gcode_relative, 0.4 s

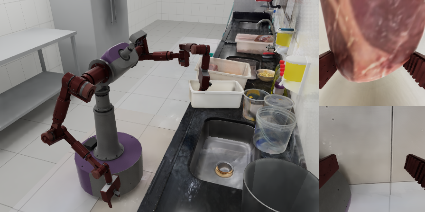R 302 -407 -604, 12 0 -99, 2 -100 1, 92. L 728 72 71, -3 -2 -100, 38 -93 0, 77. Base. Camera 1058 -1391 827, -34 80 -50, 92 39 0

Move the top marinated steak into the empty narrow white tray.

T2 G91 G1 X0.3 Y0.9 Z-3.7 A0.4 B0.0 C0.0 S38.0
